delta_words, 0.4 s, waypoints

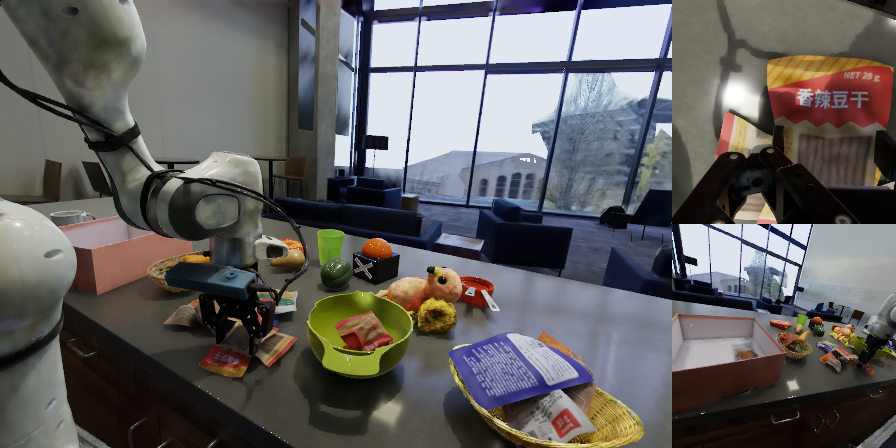R -166 366 528, 0 100 -4, -96 1 28, 65. Camera 382, 1 23 97, 100 -4 0

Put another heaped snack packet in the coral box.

R up 2 tipaway 0 open 5
